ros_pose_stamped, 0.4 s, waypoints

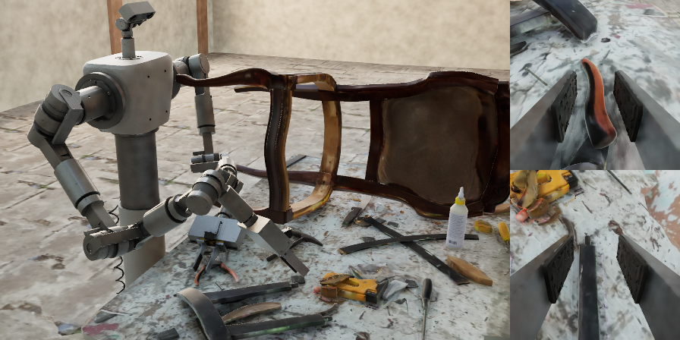R 711 -420 163, 63 23 -74, 61 -74 29, 38. L 377 -286 29, -2 -88 -48, -100 3 -3, 32. Camera 1027 -1615 874, -32 88 -34, 94 34 0
right_pose: {position: {x: 0.7115, y: -0.4200, z: 0.1630}, orientation: {x: 0.859, y: 0.363, z: 0.360, w: 0.018}}
right_gripper: {position: 0.0380}
left_pose: {position: {x: 0.3774, y: -0.2864, z: 0.0285}, orientation: {x: 0.593, y: -0.622, z: 0.364, w: 0.359}}
left_gripper: {position: 0.0319}

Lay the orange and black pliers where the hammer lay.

right_pose: {position: {x: 0.7116, y: -0.4201, z: 0.1629}, orientation: {x: 0.859, y: 0.363, z: 0.360, w: 0.018}}
right_gripper: {position: 0.0379}
left_pose: {position: {x: 0.3774, y: -0.2867, z: 0.0488}, orientation: {x: 0.593, y: -0.623, z: 0.364, w: 0.358}}
